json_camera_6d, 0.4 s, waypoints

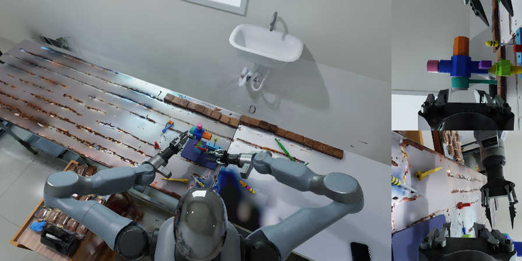R 57 131 1233, -87 -7 49, -27 -76 -59, 40. L -45 22 1237, 64 -64 43, 1 57 82, 49. Camera 1229, 2 -56 -83
{"right": {"position": [0.057, 0.131, 1.233], "rotation": [-0.412, 0.641, -0.648, -0.266, -0.764, -0.587], "gripper": 0.040}, "left": {"position": [-0.045, 0.022, 1.237], "rotation": [0.766, 0.524, -0.373, 0.014, 0.566, 0.824], "gripper": 0.049}}

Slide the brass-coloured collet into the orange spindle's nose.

{"right": {"position": [0.037, 0.173, 1.238], "rotation": [-0.502, 0.269, -0.822, -0.155, -0.963, -0.221], "gripper": 0.040}, "left": {"position": [-0.045, 0.022, 1.237], "rotation": [0.766, 0.524, -0.373, 0.015, 0.565, 0.825], "gripper": 0.050}}
